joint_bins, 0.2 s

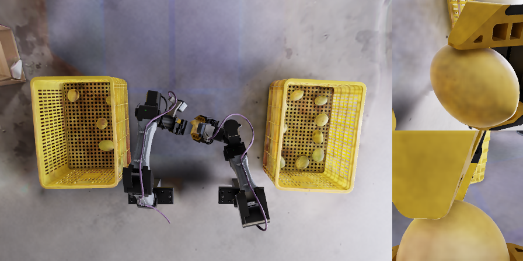R joints 13 102 41 22 -56 -33, 335 4 288, 25 90 -36, 96 -27 -1, 55. L joints -6 124 92 -76 56 19, 338 38 303, -26 -81 -53, -13 -52 85, 81. Camera 489 -1 1500, -14 0 -99, 0 -100 0

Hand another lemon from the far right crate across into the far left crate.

128 128 127 127 128 129 134 118 126 114 153 130 110 222
